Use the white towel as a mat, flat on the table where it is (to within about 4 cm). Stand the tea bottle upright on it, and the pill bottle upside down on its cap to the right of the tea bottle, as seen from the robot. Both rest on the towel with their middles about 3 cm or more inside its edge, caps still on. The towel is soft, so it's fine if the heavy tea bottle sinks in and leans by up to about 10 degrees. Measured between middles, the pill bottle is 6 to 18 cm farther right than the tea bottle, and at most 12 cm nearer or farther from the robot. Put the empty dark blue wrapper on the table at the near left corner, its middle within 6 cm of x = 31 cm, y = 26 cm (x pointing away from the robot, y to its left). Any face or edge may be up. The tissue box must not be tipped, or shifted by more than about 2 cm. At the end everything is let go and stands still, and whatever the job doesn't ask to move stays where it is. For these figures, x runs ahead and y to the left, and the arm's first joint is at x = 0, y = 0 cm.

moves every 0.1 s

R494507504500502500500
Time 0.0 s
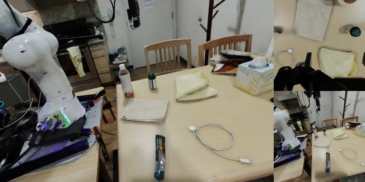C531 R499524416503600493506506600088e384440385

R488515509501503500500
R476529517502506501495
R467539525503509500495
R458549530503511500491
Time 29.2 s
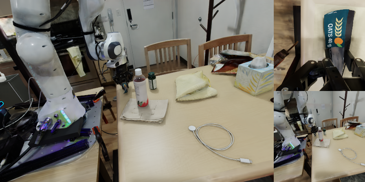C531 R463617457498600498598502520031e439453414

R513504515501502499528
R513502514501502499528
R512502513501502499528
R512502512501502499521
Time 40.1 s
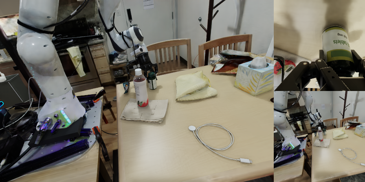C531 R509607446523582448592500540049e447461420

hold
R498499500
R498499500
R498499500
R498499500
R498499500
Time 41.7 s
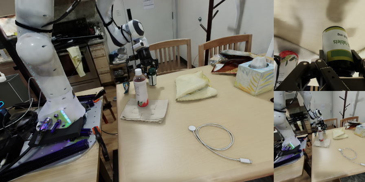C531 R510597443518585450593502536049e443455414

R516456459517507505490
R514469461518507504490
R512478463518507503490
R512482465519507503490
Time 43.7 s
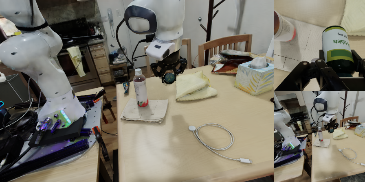C531 R524579388502594534600499496049e431443381

R512519459515508500490
R513522458516508500490
R513523460516508500490
R512527457516508499490
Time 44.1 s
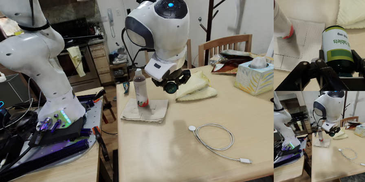C531 R524582378507587549599499488049e437446376

R511530455516508499490
R511531456515508499490
R510532454516508499490
R509534453516508498490
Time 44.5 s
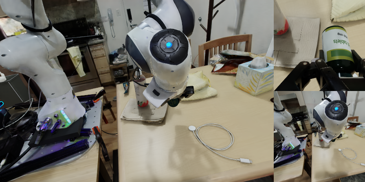C531 R524588367514577562598499480049e444451367

R509533454516508498490
R508538454515508498490
R507541455515508498490
R507540461512507499490
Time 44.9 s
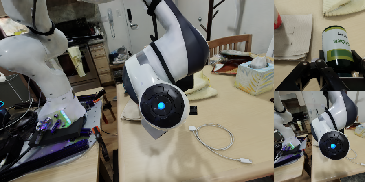C531 R524595355523565572596498472049e450459356

R506546465511505500490
R505550469510504500490
R505551477507503501490
R504551482505502502490
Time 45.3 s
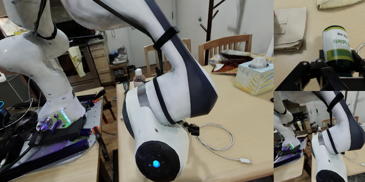C531 R524605348528558577594498467049e456469347

R504545489503501502490
R504537493
R504527494
R503519494
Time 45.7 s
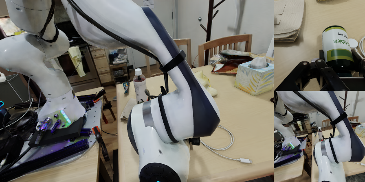C531 R525613347528556578594498467049e459476344

R502514493500500503528
R501512494500501503528
R499512494500501503528
R498512495500501503521
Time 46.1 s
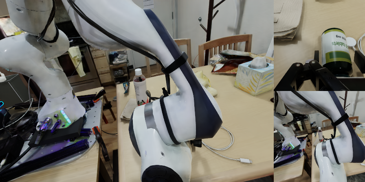C531 R526613347529556578594498467070e460477344

R498511496500501503512
R499508497500500503500
R499504499
hold
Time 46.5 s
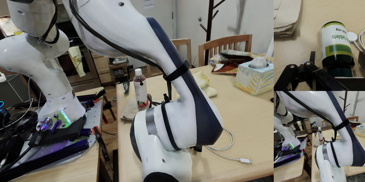C531 R526616346528556578594500466077e461479343

R499499500
R498498501
R497498501
R497498502
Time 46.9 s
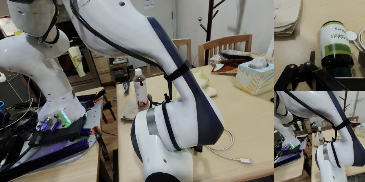C531 R526616345528557578594500466077e461479343

R498498502
R499497502496500502500
R499496501492500503500
R499494500484500505500
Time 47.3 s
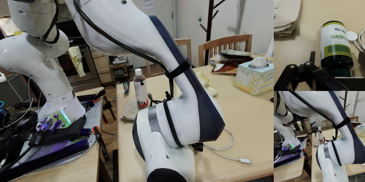C531 R527617345526560576594501467077e461478345

R497492501478500507500
R495489503474500509500
R493487505473500510500
R491488505472501510500
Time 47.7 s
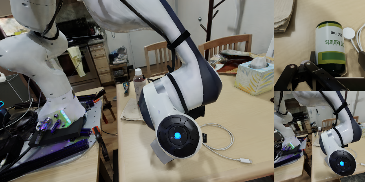C531 R529616345520578560595501468077e461471355

R489489504472501509500
R487492502472501509500
R486493501472501509500
R487495499473501509500
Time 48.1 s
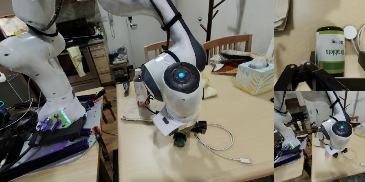C531 R529615346511593535595501467077e460464368

R488495499473501509500
R489497499473501509500
R489498499473501508500
R490499499473500508500
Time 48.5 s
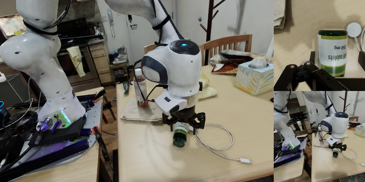C531 R528614347501600508594501467077e461463381

R491501498473500508500
R493504496473500508500
R494507494472500508500
R496510492473500508500e510531568
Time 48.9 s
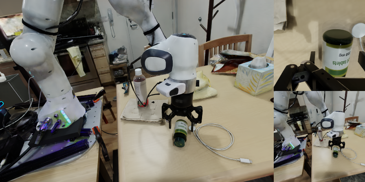C531 R526613348493598483594501467077e461465398

R497511491475500507500
R499510491479499507500
R501508490483499506500
R502505489489499504492
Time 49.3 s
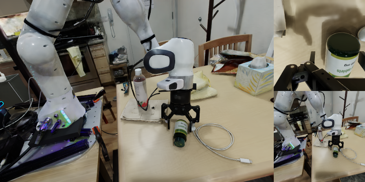C531 R525616349487592464594500467076e462472413

R502502489494500503492
R501501490497500502493
R500499491
R500499494
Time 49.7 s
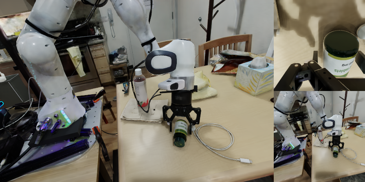C531 R526616347486591460594499466069e463475416

R500500497
hold
hold
hold
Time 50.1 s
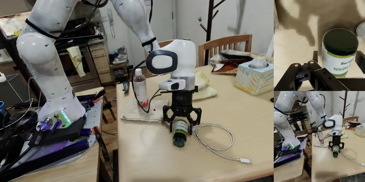C531 R526616346486590460594500466069e463475416

hold
R500501500500499500460
R500501501501499500460
R500500501501499500460
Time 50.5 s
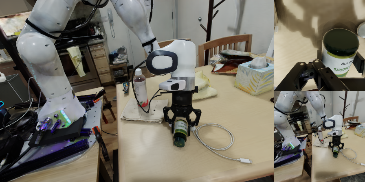C531 R526616346485590459594500466053e463476416

R500500501501499500460
R500500501501500500460
R500500501501500500460
R500500501501500500460
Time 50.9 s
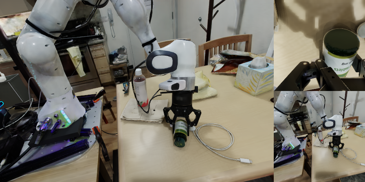C531 R526616346485590459594500467049e463476416

hold
hold
hold
hold
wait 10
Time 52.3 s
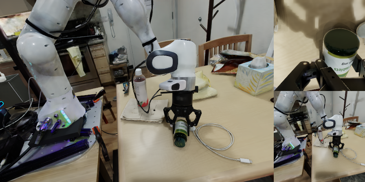C531 R526616346486591460594501467049e463475415

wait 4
R499488500
R499476500
R496460503505498498490
R494446504509495496490
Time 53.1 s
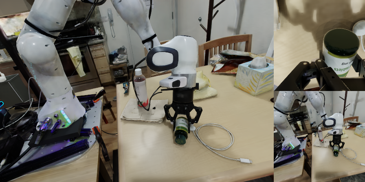C531 R527612347487592462595500468049e461472414

R487451508516493495490
R481461511521492494490
R479474514524491494490
R480483515526491492490
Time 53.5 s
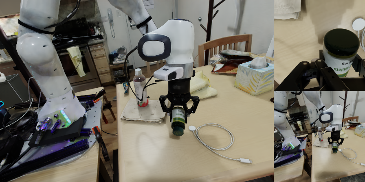C531 R524602350492598480597503476049e453459402

R483488515526490492490
R485490514525490492490
R486491513524490493490
R485492513524491494490
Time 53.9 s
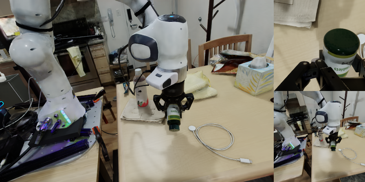C531 R520599355500600506599501487049e447451388

R484494514525491496490
R483495513525491497490
R483496513524491498490
R486496512524492499490
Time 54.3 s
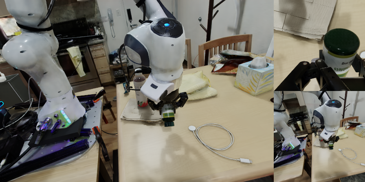C531 R515597360501594533600500498049e445450380

R487497513524492500490
R487498513524492501490
R485500512524492502490
R484504512523492504490
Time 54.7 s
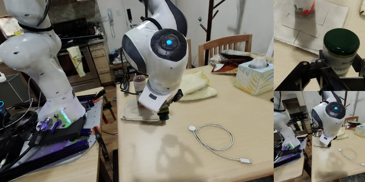C531 R511592366497582557600498508049e445450375

R482507514523492505490
R480509516523492506490
R476508520523492507490
R473508523522492508490
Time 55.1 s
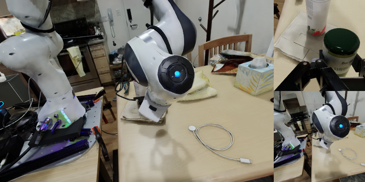C531 R504589373488565575598497518049e450454371

R472511524521492509490
R471514524519493509490
R476525519515494508490
R480532513511496508490
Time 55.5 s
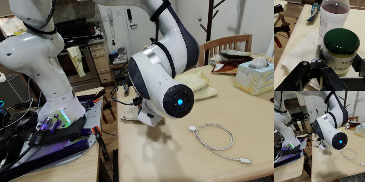C531 R496589382479549585596496527049e455459368

R485535508508497507490
R490535503505499507490
R494533499502500506490
R496530496500501506490
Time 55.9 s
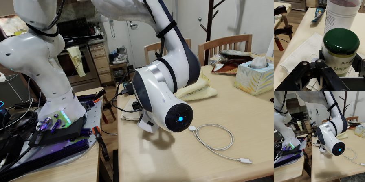C531 R494595385475543587596496529049e461465366

R497526495500501505490e515520492
R497523495499501505490e512517492
R497523495499502505490
R495525494498502505490
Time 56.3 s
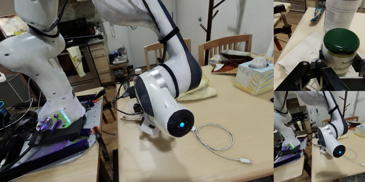C531 R494598385475541588596495529049e462467365

R495527494498501505490
R495525495497501505490
R495523495497501505490
R495521495497501505490
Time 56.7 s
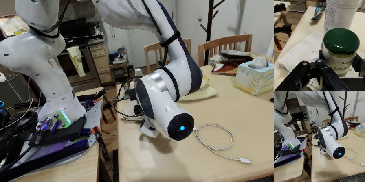C531 R494599385475541588595495529049e463469364

R495519494497501505490
R495519494497502505490
R495519494497502505490
R495517495497502505490
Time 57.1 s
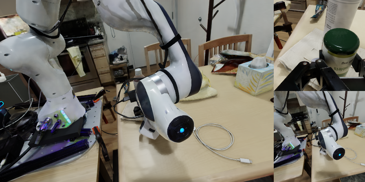C531 R493602384475541588596497529049e464470364

R497512496498501504490
R499507497498501503490
R499505497498500502490
R499504497
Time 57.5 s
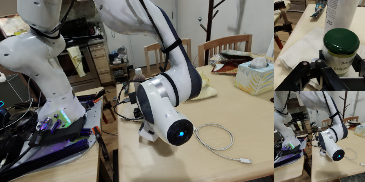C531 R493603384475541588596499528049e465471363

R498503498
R498503498
R498502498
R498502498
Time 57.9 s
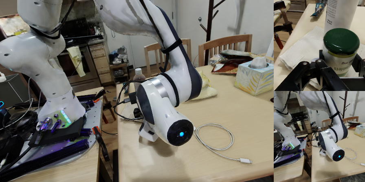C531 R493604384475541588596500528049e465472363

R499502498
R499502499
R499502499
R499502499
R499502499499500500528
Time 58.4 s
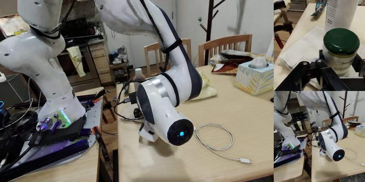C531 R493604384475542587596500528049e466472364

R499501499499500500528
R499501499499500500528
R498498502501499500521
R499494504502499500512
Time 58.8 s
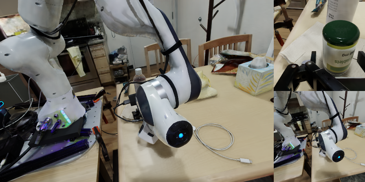C531 R493606382475543586596501527076e466472364

R501493505
R501492504
R501492503
R500493502
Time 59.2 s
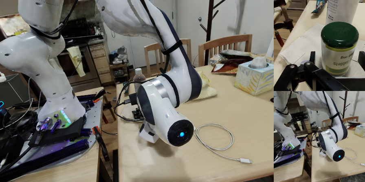C531 R493605383474543587596501528077e466472364

R500494501
R500496501
R500497500
R499497500
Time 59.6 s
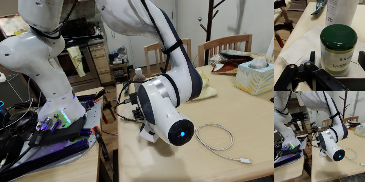C531 R493605383474542587596501528077e466472364

R502494492
R503491483
R508485470
R511481460
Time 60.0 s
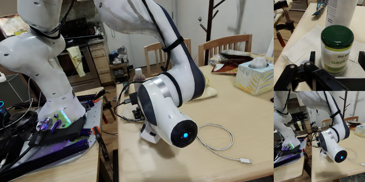C531 R494602379474542587596499529077e465471362

R513480456
R513481456
R511486464
R509490472
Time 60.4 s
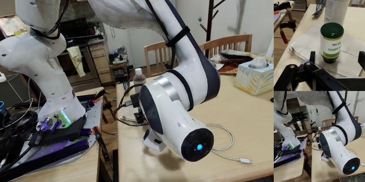C531 R498595367475542587596498528077e463471358

R506496484
R503501492
R501505497
R500506498
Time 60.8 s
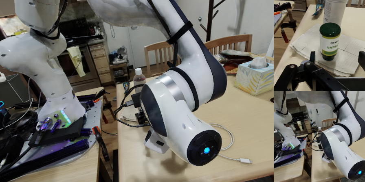C531 R499593364475542587596499528077e463471357

R500506499
R500506499
R500504499
R500502499
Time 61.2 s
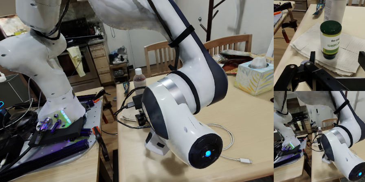C531 R499595364474542587596500528077e464473357

hold
hold
hold
hold
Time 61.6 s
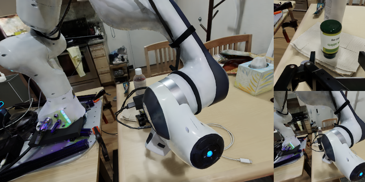C531 R499595364474542587596501529077e464473357

hold
hold
hold
hold
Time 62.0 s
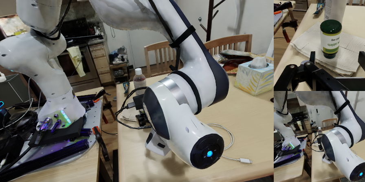C531 R499595364474542587596501529077e464473357

hold
hold
hold
hold
